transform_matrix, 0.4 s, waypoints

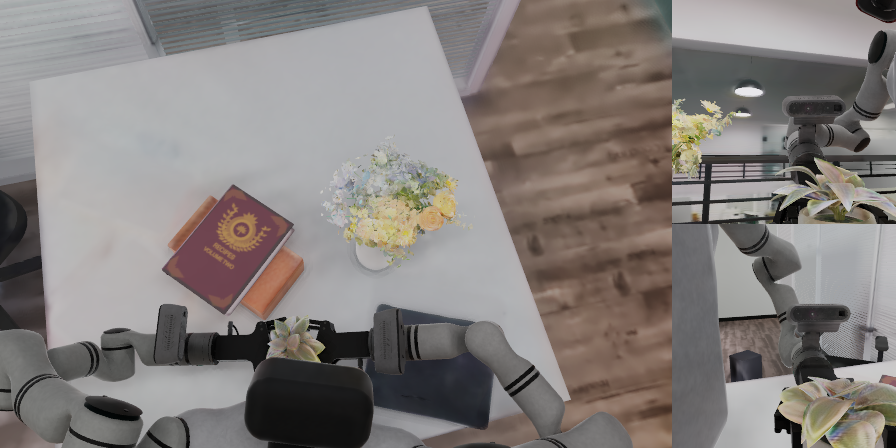R 179 28 194, -10 93 -34, 99 11 0, 62. L 178 39 212, 10 -98 17, -99 -10 1, 63. Camera 32 -36 1234, 35 2 -94, 11 -99 2
right matrix: -0.036 0.994 -0.104 0.179 0.341 0.110 0.934 0.028 0.939 -0.002 -0.343 0.194; gripper: 0.062
left matrix: -0.011 -0.994 0.104 0.178 0.170 -0.105 -0.980 0.039 0.985 0.007 0.170 0.212; gripper: 0.063

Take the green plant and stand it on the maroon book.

right matrix: -0.037 0.994 -0.104 0.179 0.340 0.111 0.934 0.028 0.940 -0.001 -0.342 0.194; gripper: 0.064
left matrix: -0.015 -0.994 0.105 0.178 0.169 -0.106 -0.980 0.039 0.986 0.003 0.170 0.212; gripper: 0.021
